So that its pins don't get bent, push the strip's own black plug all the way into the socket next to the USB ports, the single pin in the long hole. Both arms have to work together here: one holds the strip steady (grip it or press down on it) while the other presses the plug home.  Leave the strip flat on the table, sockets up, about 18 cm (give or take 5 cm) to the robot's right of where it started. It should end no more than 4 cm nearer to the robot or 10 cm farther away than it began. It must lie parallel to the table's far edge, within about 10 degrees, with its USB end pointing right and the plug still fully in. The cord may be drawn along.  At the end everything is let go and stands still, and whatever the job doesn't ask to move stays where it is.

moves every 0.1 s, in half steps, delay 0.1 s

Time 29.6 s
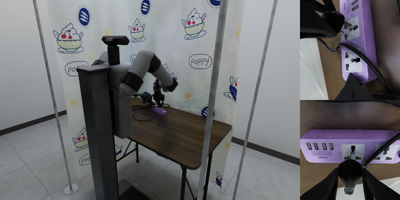C521 R523645604519598509453501588033e530572513 L512651620576559473435569468000e431583579

R494500502 L497512490
R496502501 L495514488
R496500501 L495512488
L495512488
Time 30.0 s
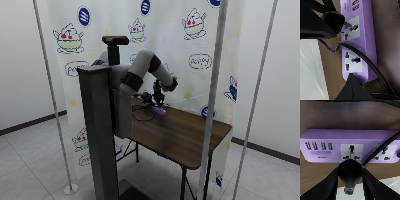C521 R522645605519598509453500588033e530572513 L512651620577559473436569468000e431583579

L497510490
L497510490
L495510491
L495510491
L496510493
R500502500 L496510493
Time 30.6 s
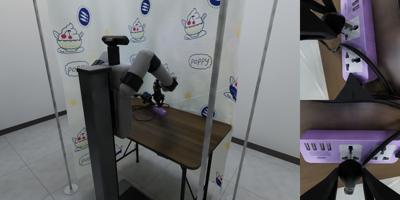C521 R522644605518598509453500588033e530572513 L512651620577558473436569467000e431584579

R501502502 L496510493
L496510493
L496510493
R501506502 L496510493
